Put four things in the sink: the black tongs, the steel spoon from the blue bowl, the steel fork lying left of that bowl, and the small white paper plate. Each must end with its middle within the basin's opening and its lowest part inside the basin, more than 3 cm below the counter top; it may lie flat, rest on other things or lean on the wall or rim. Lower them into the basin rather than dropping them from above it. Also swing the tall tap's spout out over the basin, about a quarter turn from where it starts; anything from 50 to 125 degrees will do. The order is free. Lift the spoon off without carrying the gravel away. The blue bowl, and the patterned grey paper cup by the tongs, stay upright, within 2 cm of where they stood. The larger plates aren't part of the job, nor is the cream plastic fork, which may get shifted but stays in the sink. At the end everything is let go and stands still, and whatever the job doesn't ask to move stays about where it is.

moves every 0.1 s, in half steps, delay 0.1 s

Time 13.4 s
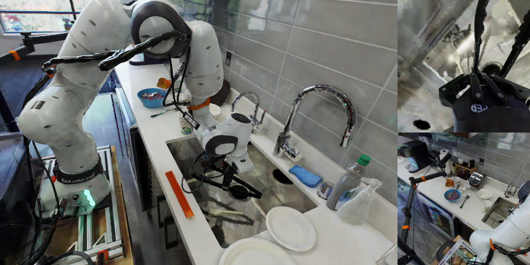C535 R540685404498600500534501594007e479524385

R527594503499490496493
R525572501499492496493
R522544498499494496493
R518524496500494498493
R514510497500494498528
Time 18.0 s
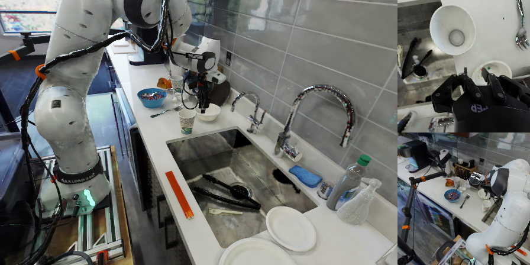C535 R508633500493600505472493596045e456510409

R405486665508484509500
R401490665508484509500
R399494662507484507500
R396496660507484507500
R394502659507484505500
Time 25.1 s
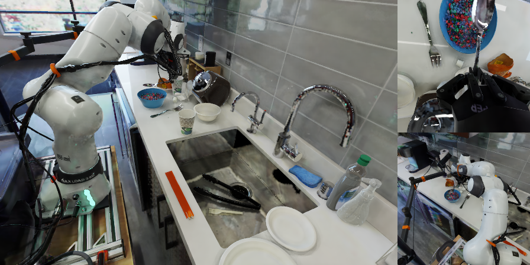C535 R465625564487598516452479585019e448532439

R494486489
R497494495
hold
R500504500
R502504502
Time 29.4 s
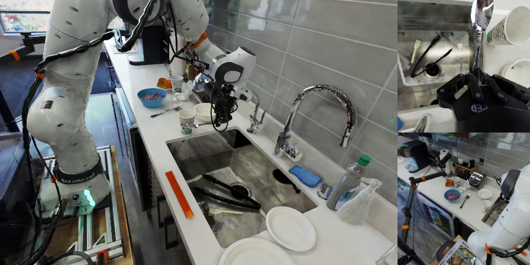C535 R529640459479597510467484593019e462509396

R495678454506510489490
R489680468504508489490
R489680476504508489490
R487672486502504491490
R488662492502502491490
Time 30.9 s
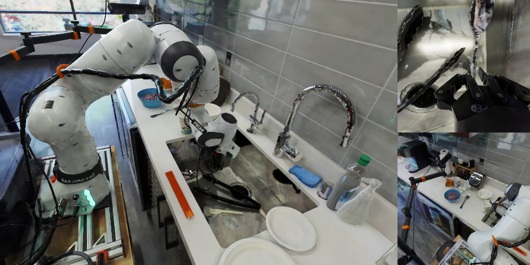C535 R529697453489598516474482595037e484539403

R494502501
R494502499
R496502499
R496502499
R497502496
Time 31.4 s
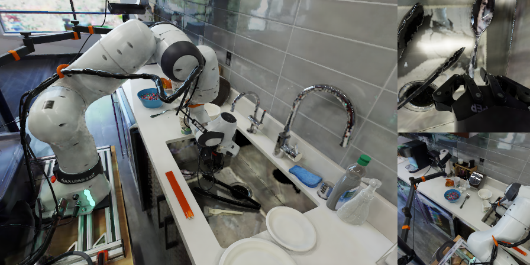C535 R528697453490598515472482594037e484539403

hold
hold
hold
hold
hold
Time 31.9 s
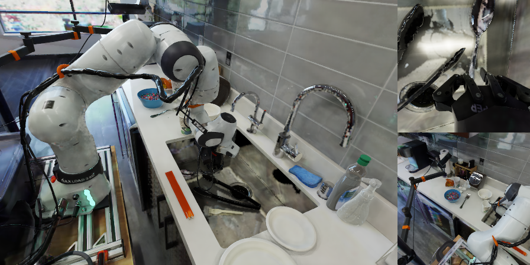C535 R528697453490598515472483595037e483538403

hold
R500466500
R502434500
R503386505502498500500
R498344509502496500500
R488316519502492502500
R477302525503490504500
R467304537503488504500
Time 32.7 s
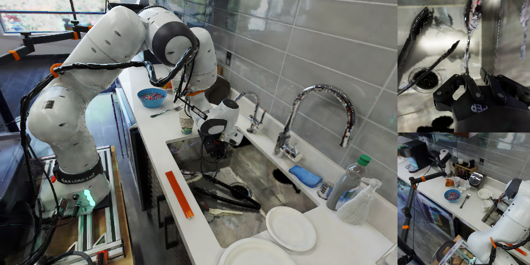C535 R532676457493598516469483593037e476526401

R459310547501486504500
R446328564501486506496
R438342578501484506500
R426366597499484506500
R415386613497484507500
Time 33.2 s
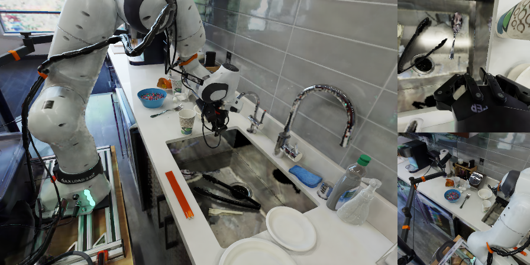C535 R526646471493598516460482590032e462510400

R406412630493484507500
R402432639493484507500
R400454637491486508500
R400470631489486508500
R396488628489486508500
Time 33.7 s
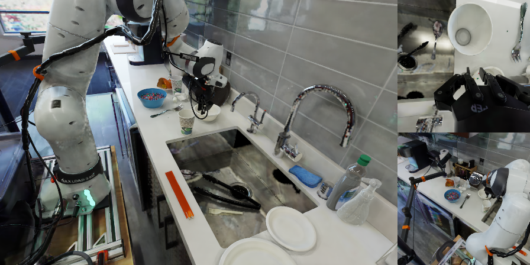C535 R506634496490599512452485586032e453507406

R392502628490488510500
R384518622490488510500
R377526617488490511500
R372534602488490511500
R368536593490492510500
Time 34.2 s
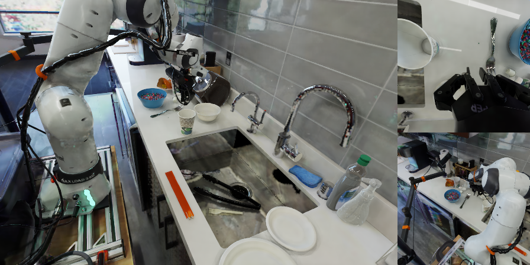C535 R482636517487599505446488584032e451512417

R382534569492494510500e485536558
R396530552493494507500e483530548
R439518531495496507500
R475506517497498505500
R502498510
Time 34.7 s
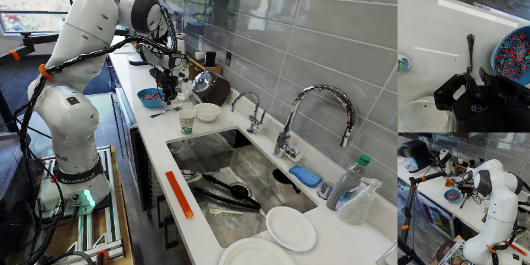C535 R462643526484599501444489582032e448516425

R511494506
R507492507
R504492507
R499494506
R499496504
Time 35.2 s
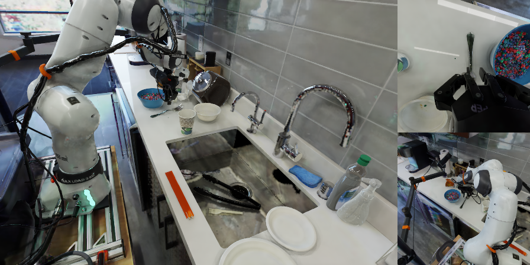C535 R464642526484599501444490582032e448517426

R496498503
R494500501
R494500501
R494500499
R496498499
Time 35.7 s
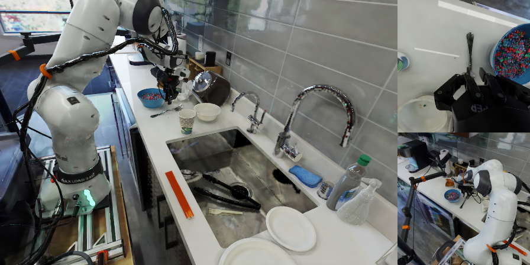C535 R464642527482598501444489582032e449517426

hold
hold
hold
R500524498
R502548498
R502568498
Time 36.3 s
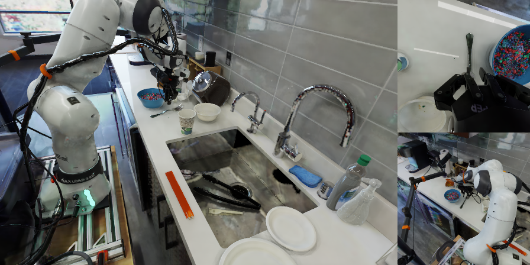C535 R464643526482598500444489582032e449518427

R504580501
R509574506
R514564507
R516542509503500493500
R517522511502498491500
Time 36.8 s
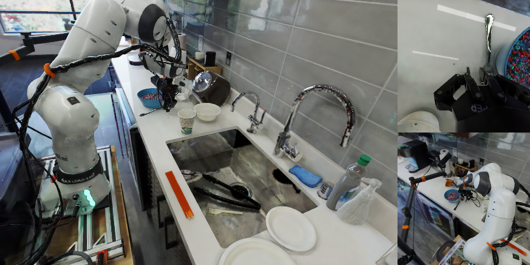C535 R462655525478598499445488583032e452523430

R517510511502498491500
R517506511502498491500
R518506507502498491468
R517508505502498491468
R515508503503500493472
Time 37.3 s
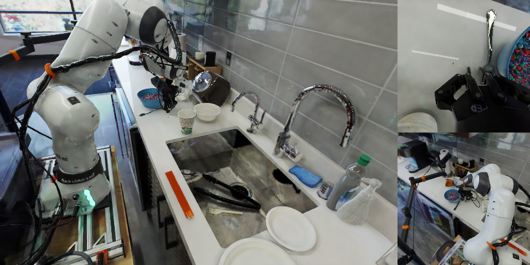C535 R463656526481598500444489582013e452524431

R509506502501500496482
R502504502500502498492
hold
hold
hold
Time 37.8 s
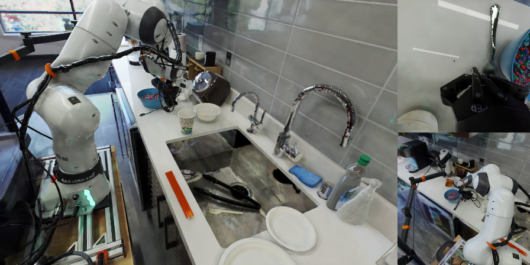C535 R464657527482598500444489582000e452524431

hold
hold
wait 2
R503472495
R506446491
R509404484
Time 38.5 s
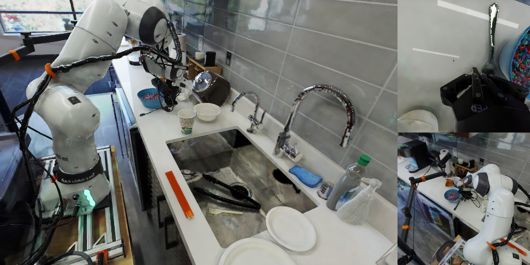C535 R465655528482598501444489582000e451523430

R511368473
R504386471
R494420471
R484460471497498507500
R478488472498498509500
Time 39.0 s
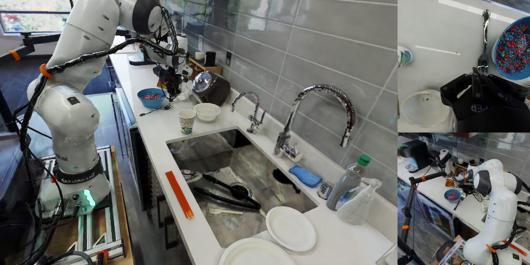C535 R469639528486599501444491582000e449517426

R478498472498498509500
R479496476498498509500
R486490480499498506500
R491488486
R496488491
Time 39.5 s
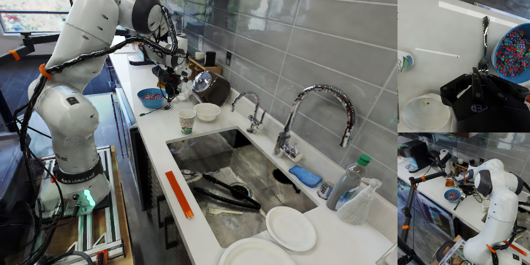C535 R466640525482598500444490582000e449516425

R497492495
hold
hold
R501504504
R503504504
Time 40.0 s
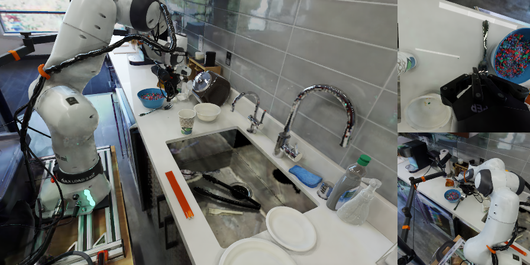C535 R466639524482598500444490582000e447514423

R503502504
R503502504
R503502504
R503502504
R503502504
R503502504
R503502504
R503502504
R503502504
R503502504
R503502504
R481506488504500489514
R460512474507502476513
R438516458511502465518
R422514440512502457509
R415508434515502454513
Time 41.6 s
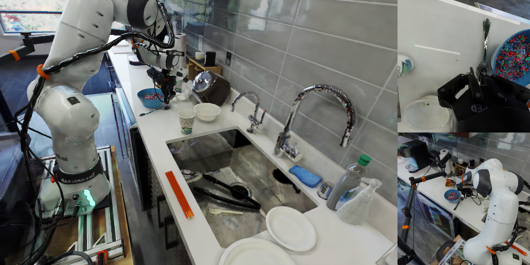C535 R460643523492600504443492582023e443512423

R417502433517502454505
R419500443519504455506
R419500455520504459500
R422502477521502465500
R425502495522502469500
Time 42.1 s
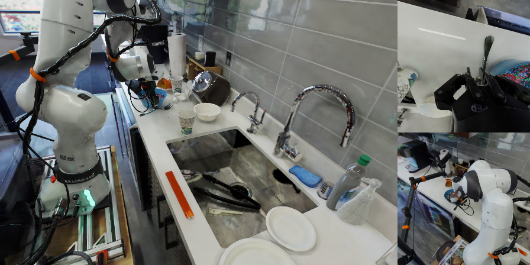C535 R445646516521597513443501582030e429506422

R437502513521502475500
R446504523520502479500
R463502520514500489500
R480504514509500494500
R494502509505500497500
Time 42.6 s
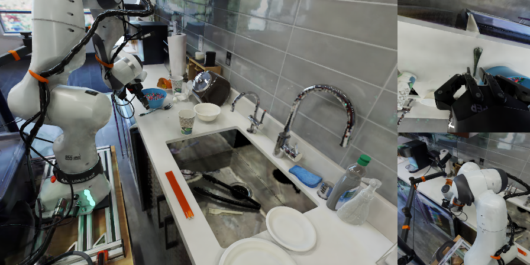C535 R436647518533592521444501583030e421506424

R500502508
R497502507
R491502506
R491504504
R491502504
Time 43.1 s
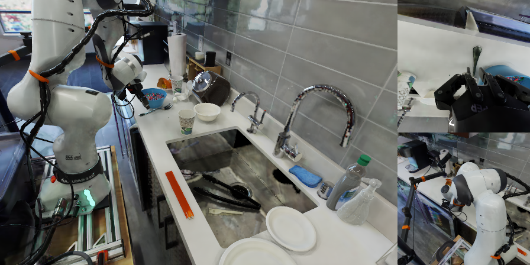C535 R436647519534591522444501583030e421506424

R495502503
hold
hold
hold
hold
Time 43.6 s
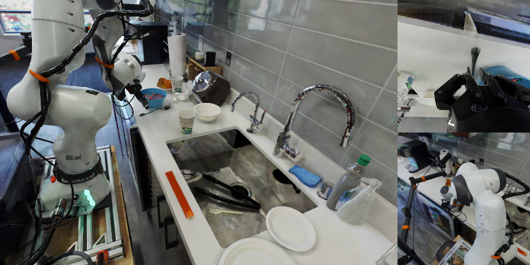C535 R436647519534591523444500583030e420506425

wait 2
R500506500
R500512502
R500516502
R503518504
R503520505
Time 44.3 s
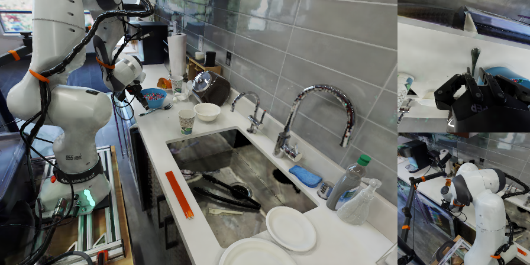C535 R436649519533591523443500582030e420507426

R501518506
R502518508
R502518508
R502516508
R502516508
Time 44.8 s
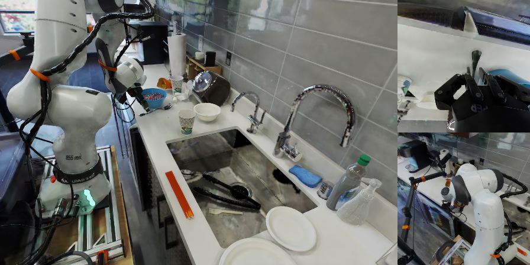C535 R436652520533592523443500582030e421509428

R502518508
R500516508
R500516508
R502518508
R502514508
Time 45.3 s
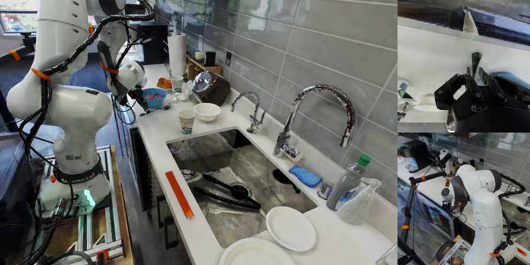C535 R436655520533592523443500582030e421511430

R501514506
R501512504
R499512504
R499512504
R498512502
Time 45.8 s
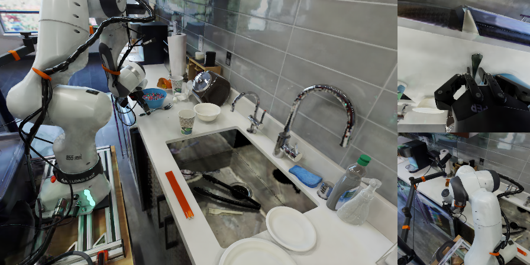C535 R437657521533591523443500582030e421512432

R498516502
R498520500
R500500500
hold
hold
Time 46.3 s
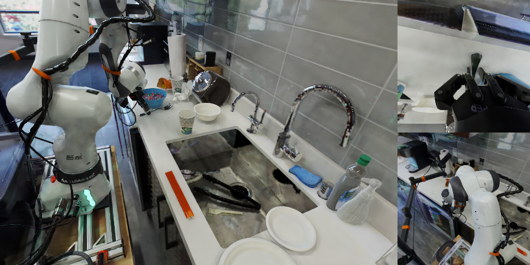C535 R437657521534591523443500582030e420513432

hold
R500500500500500500470
R500500500500500500470
R500500500500500500475
R500502498500500500485
R500502498500500500486
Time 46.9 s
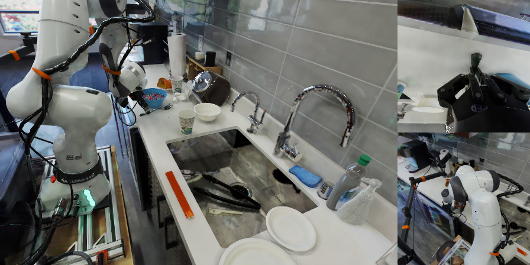C535 R437657521534591524443500582015e421511430

R500502498500500500486
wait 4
R505486487
R513470473
R524440450
R535410430
R528414437
R518428449
R507452464
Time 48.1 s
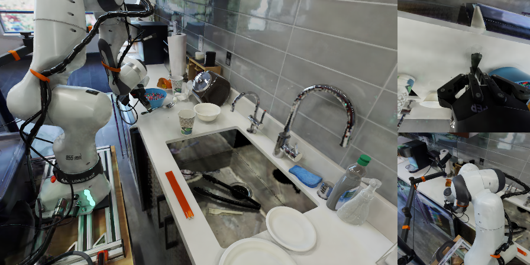C535 R442649516534591524444499583015e421507426

R499472474
R498482480
R499484486
R500484490
R501484494
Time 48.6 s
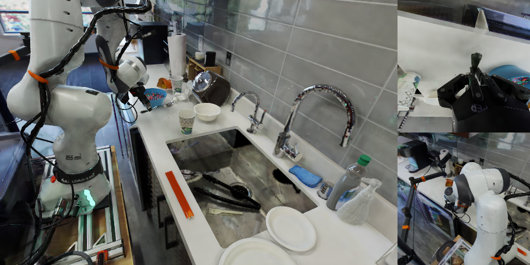C535 R442647513534591524443500582015e422504421

R501490496
R501496496
R500500498
hold
hold
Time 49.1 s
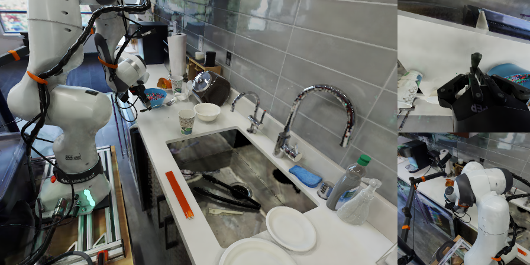C535 R441645512533591524443499582015e422503420

hold
R502502502
R502502502
R502502502
R503502504
R503502504
R501502504
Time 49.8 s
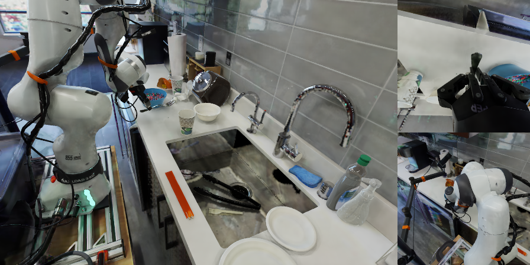C535 R442645512534591523444500583015e422502418

R501502504
R501502504
R501502504
R501502504
R501502504
R518474496498512502490
R534446487499522504490
R565410466499536506490
R589380447499544506490
R611370422499552506490
R618374400499554506490
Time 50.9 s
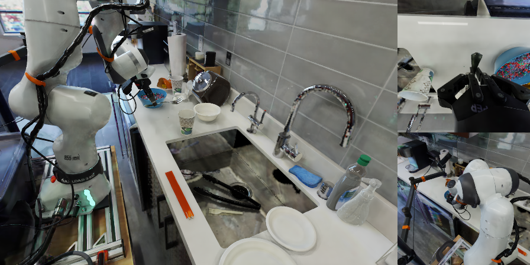C535 R454633509535593514465499594015e423499411

R621396383499554506490
R622416377499552504490
R625440374499550504490
R627454374501548504490
R631472375501548504490
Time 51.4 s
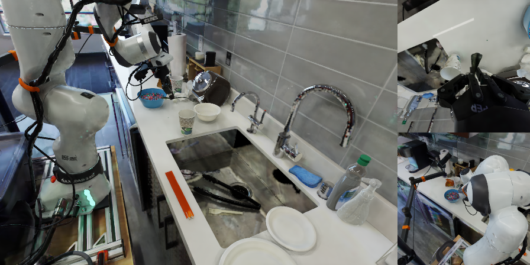C535 R480618490536593500500500600015e424494397

R635484374501548504490
R635500374500546502490
R636512378500544502490
R633530385502542500490
R633544391502542500490
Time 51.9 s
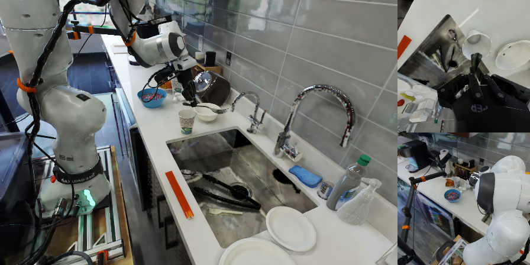C535 R507617467533594489529502596015e429493393

R636566405502540498490
R640582418503538495490
R640606434503534495490
R637624443501532494490
R628644457501528494490
